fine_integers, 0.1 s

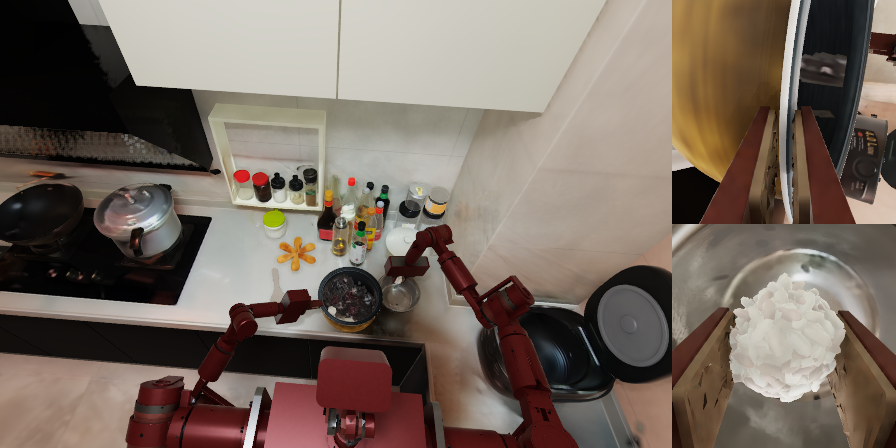R 585 -192 109, 6 10 -99, 15 -98 -9, 30. L 441 100 136, 38 -82 -42, 18 -38 91, 4. Camera -95 33 1224, 64 2 -77, 7 -100 3
58493,-19169,10913,-30323,-2264,-1104,2993,44136,10046,13600,19663,4405,2765,448

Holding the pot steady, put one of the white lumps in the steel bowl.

57805,-19355,2941,-30317,-2937,-1229,2685,44134,10044,13600,19661,4410,2765,0
